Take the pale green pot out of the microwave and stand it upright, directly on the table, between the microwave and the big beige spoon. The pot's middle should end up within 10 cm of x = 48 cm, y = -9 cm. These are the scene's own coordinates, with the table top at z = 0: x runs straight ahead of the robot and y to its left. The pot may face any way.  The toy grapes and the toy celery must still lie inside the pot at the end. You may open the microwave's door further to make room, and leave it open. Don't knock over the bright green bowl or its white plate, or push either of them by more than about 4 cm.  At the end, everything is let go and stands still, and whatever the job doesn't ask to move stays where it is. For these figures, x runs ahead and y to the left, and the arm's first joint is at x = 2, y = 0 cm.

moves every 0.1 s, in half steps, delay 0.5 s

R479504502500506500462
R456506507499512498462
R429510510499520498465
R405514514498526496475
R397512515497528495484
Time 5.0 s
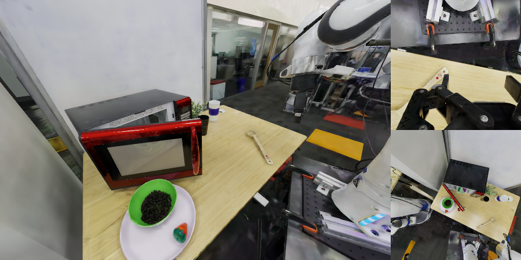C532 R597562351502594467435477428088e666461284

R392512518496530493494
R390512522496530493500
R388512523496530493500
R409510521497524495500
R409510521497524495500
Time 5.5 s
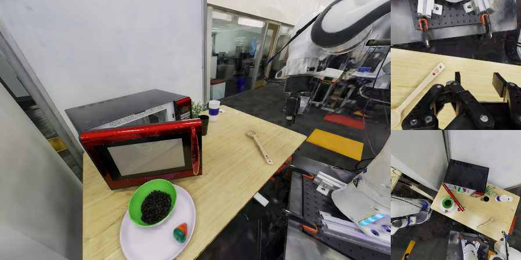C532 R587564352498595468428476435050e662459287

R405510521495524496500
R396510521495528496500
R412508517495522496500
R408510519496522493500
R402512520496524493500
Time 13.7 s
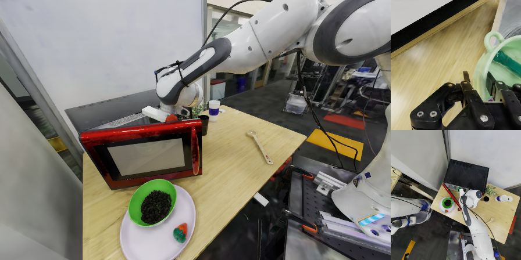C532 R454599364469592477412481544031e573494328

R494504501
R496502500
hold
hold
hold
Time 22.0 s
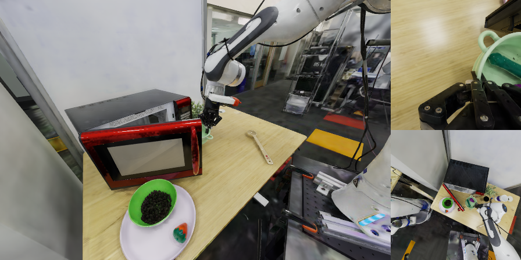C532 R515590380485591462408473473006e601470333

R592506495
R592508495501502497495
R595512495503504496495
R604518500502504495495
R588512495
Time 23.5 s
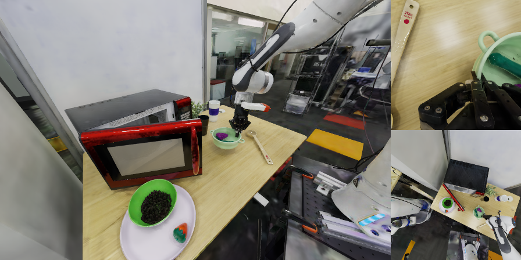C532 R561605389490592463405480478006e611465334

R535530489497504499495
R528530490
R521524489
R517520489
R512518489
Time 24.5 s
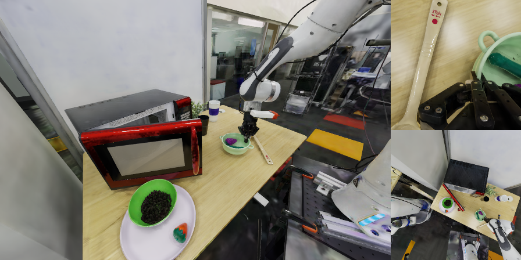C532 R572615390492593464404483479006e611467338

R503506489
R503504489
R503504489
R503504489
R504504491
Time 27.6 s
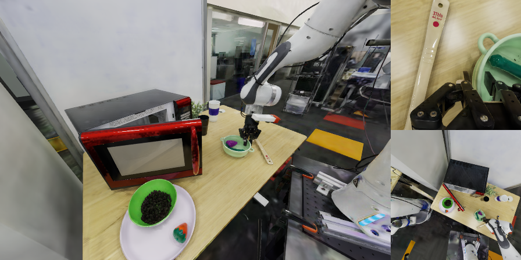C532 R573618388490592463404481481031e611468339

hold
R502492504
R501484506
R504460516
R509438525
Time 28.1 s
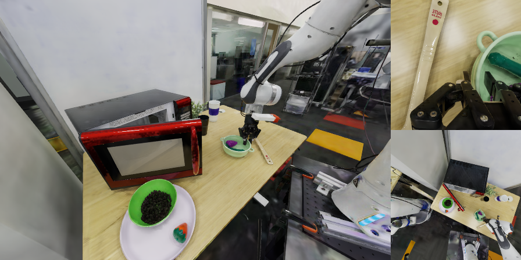C532 R573618389489593464404481481031e611467338

R515412533497500499527
R517394536496500497527
R518396534495502496540
R516406530495504496540
R514438518495504496537
R512468510495504494527
R513490502496504493519
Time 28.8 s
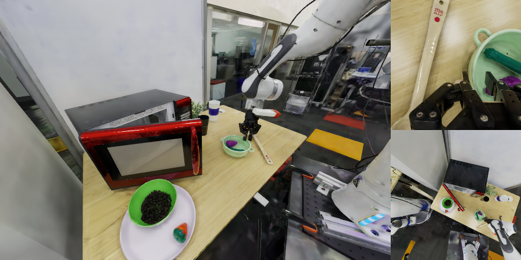C532 R573608393488593465404480479043e614465335

R511500499495502491510
R509500500496502493500
R509500500495504494500
R505500502495502496500
R505500504
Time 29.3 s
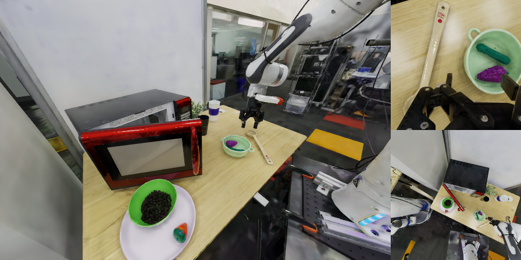C532 R574597397487593465405479479088e619462331

R503502505
R501504506
R500506504
R499504503
hold
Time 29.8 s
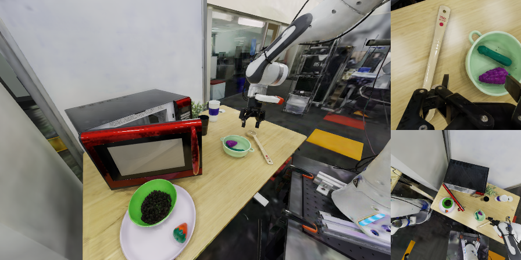C532 R575596396489593464404481480088e619462332

hold
hold
hold
hold
hold
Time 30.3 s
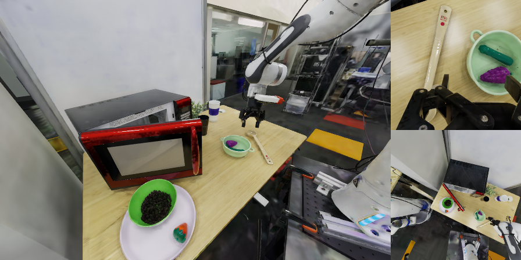C532 R575597397489592463404481481088e618462332

hold
hold
hold
hold
hold
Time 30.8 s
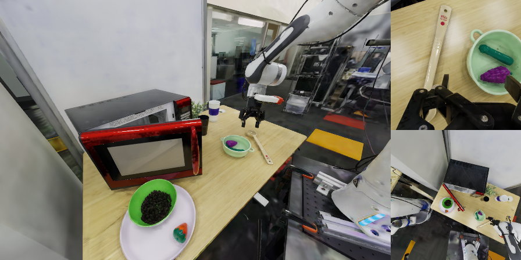C532 R575597397489592463404481481088e618462332

hold
hold
hold
hold
hold
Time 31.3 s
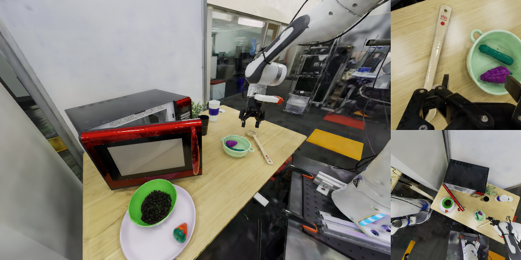C532 R575597397489592463404481481088e618462332

done
